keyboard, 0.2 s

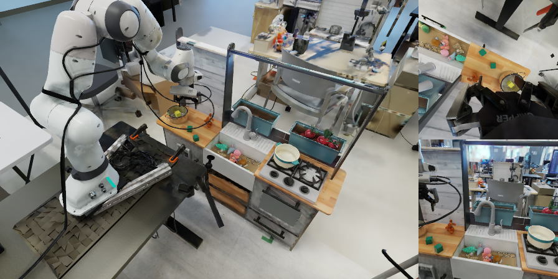R -122 799 1035, -1 100 1, -98 -1 18, 84. Camera 1152, 0 71 70, 100 0 0

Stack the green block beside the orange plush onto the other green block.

> a6 f36 k1 q2
